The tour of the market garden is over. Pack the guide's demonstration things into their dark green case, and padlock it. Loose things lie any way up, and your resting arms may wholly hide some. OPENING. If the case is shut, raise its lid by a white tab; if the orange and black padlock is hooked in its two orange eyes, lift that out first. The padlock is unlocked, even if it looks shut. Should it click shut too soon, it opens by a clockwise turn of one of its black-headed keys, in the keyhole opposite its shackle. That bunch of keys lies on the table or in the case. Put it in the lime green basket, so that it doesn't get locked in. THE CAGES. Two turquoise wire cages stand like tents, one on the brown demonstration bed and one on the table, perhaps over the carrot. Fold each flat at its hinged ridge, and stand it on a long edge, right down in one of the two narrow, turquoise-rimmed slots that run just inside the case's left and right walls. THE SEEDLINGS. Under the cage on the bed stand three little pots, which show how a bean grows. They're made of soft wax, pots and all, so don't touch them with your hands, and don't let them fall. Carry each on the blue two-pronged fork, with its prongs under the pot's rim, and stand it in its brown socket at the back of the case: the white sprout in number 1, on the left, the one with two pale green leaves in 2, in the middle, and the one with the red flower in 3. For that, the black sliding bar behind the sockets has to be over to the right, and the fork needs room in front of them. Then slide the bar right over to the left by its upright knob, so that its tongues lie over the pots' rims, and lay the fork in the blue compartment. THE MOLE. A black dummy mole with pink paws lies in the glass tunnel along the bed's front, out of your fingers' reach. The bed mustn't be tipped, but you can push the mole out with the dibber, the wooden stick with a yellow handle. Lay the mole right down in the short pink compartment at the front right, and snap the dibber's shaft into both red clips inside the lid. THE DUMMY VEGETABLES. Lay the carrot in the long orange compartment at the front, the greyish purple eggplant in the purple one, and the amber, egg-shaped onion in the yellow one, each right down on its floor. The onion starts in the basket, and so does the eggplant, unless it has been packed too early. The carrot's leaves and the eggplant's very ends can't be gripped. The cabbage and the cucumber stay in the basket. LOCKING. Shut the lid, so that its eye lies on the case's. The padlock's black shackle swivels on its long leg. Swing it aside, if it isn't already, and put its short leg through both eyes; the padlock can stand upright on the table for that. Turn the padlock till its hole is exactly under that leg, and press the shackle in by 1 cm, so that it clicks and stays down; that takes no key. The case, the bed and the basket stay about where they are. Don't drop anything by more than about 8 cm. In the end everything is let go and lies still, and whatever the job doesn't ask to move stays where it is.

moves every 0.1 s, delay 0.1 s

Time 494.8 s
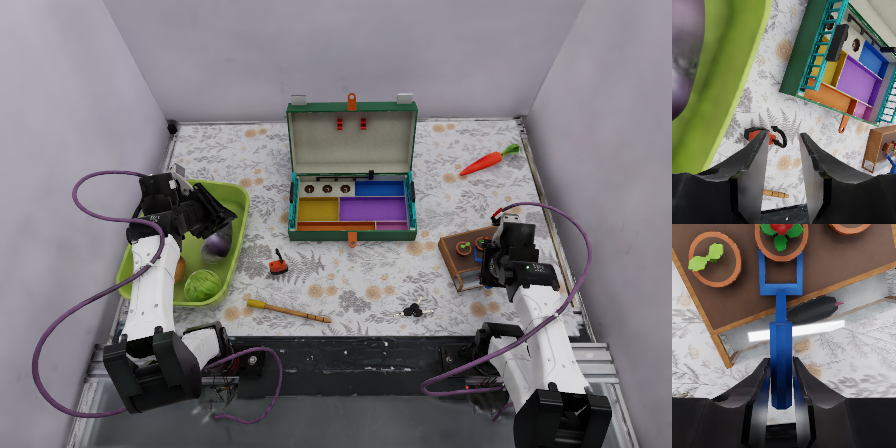C559 R584725345507583555599499489016 L433698371525569568575442531026

R501494511
R502493512
R502492513
R501491510
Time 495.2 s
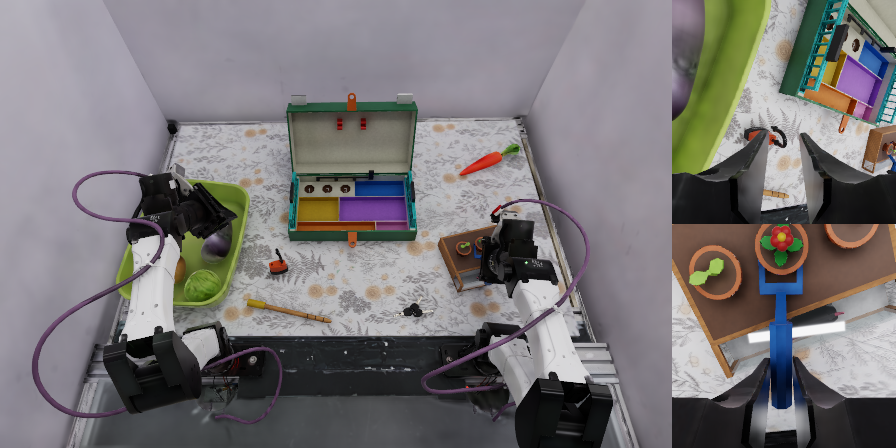C559 R585726348507583555599500489016 L433698371525569568575442531026

R501491508503500500490
R501492505503500500490
R501493503
R501493503
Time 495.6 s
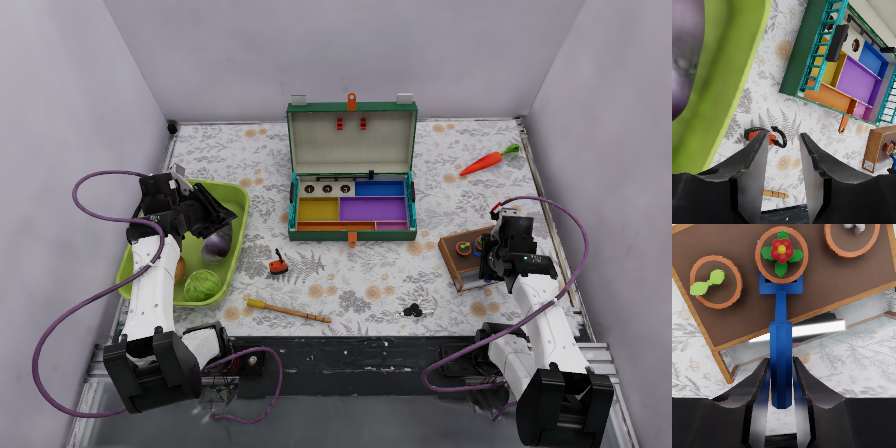C559 R585726349507583555599500489016 L433698371525569568575442531026

R501493503
R501493503
R500493503
R500494503
R499496501
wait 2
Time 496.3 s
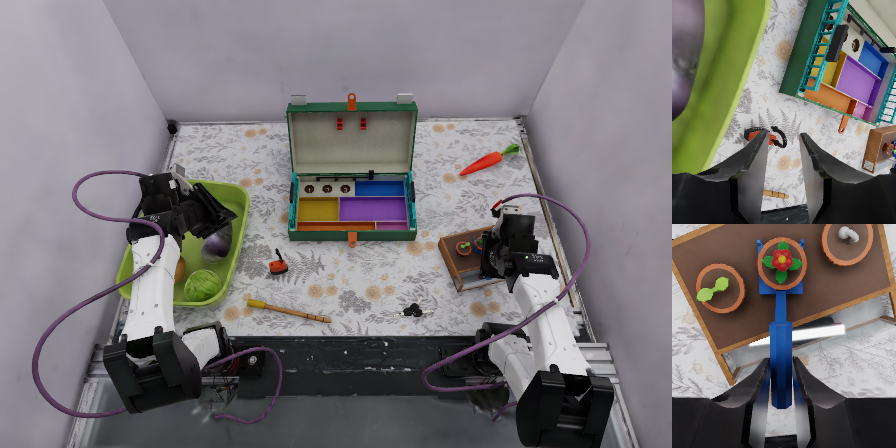C559 R585724350507582557599500489016 L433698371525569568575442531026

hold
hold
hold
hold
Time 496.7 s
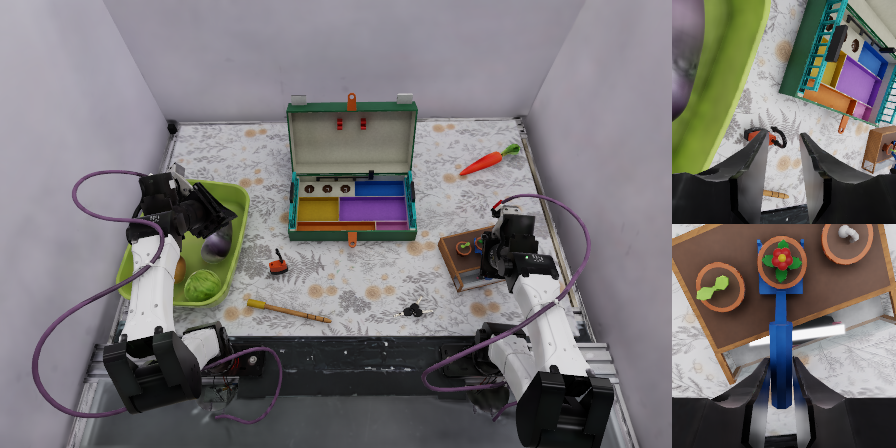C559 R585724350507582557599500489016 L433698371525569569575442531026

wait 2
R500491500
R501482500
R501478500
R500480500
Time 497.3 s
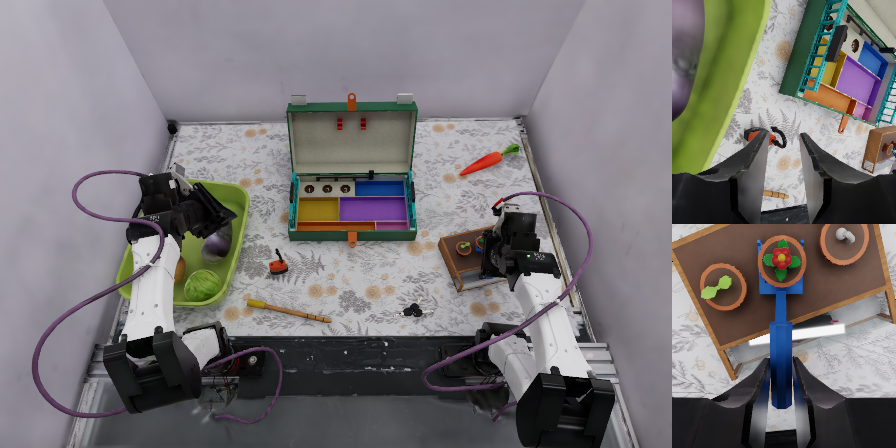C559 R585721350507582557599500489016 L433698371525569569575442531026

R495472507
R490462515
R485449527
R482446533499502501490
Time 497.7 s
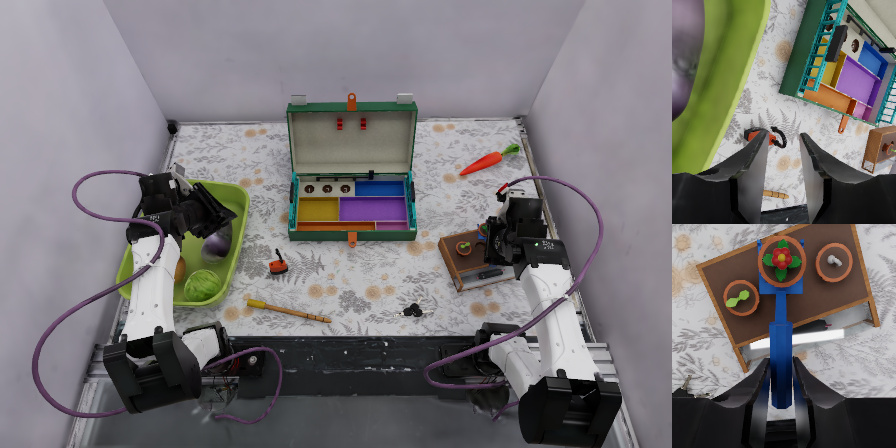C559 R583709354506580559600500490016 L433698371525569569575442531026

R475456532497503501490
R470463531496504500490
R464477526497504500490
R464490522497505499490
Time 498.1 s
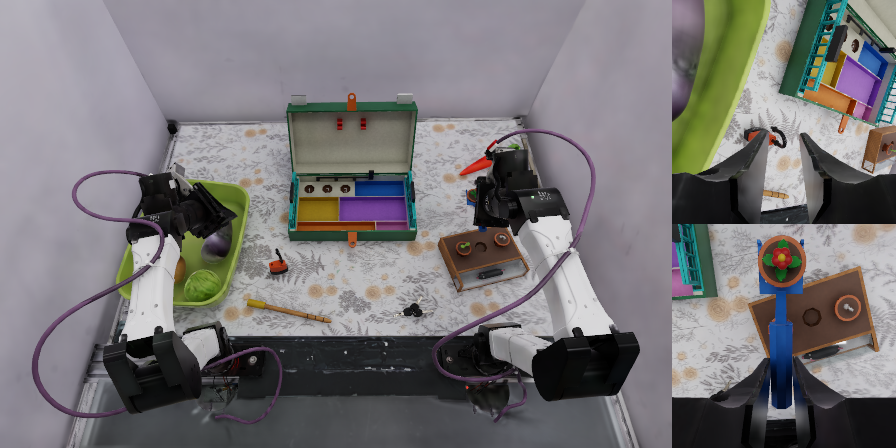C559 R574692367503580559600501493016 L433698371525569569575442531026

R467501518497506499490
R480503512497507499490
R479501516499507499490
R476501518500506499490
